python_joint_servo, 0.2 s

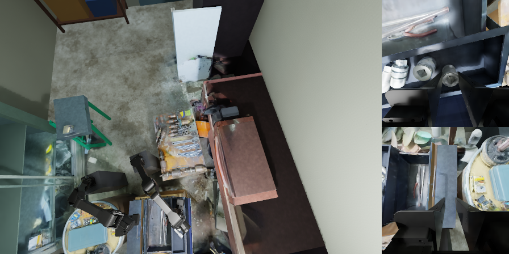R joints -139 118 112 -72 21 57, 373 39 287, 38 -16 -91, -33 -94 2, 20. L joints -162 144 128 -74 -1 142, 462 355 148, -1 2 -100, -83 56 2, 25. Camera 292 529 1458, -28 12 -95, 41 91 0
right.servo_j([-2.432, 2.057, 1.954, -1.264, 0.374, 1.002])
right.gripper.move(0.020)
left.servo_j([-2.826, 2.521, 2.238, -1.293, -0.018, 2.483])
left.gripper.move(0.025)

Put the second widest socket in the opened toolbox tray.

left.servo_j([-2.827, 2.520, 2.226, -1.281, -0.020, 2.477])
left.gripper.move(0.000)
